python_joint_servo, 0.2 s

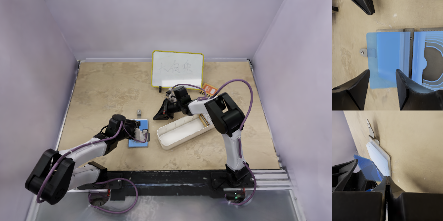R joints 32 124 67 12 -43 57, 323 57 32, 7 85 -52, -8 -51 -86, 0. L joints -27 66 17 9 13 70, 265 163 50, 55 -54 -64, -76 0 -66, 43. Camera -159 13 957, 49 -1 -87, -1 -100 1
right.servo_j([0.552, 2.158, 1.176, 0.205, -0.757, 0.999])
right.gripper.move(0.000)
left.servo_j([-0.469, 1.153, 0.297, 0.158, 0.223, 1.216])
left.gripper.move(0.043)

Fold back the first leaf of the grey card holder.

left.servo_j([-0.474, 1.165, 0.298, 0.203, 0.214, 1.220])
left.gripper.move(0.042)
